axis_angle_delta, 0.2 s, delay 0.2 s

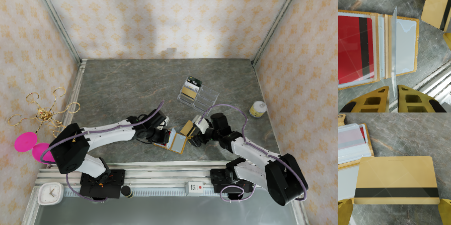R 215 -134 54, 42 60 -68, 81 -58 -1, 84. L 161 7 74, 7 -52 -85, -29 -83 48, 4. Camera -189 15 960, 49 -2 -87, -1 -100 2

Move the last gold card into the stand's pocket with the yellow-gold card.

right gripper: 7.3
left position: -0.4 -1.0 -0.6; rotation: 0.99 -0.06 0.10 0.4; gripper: 2.4
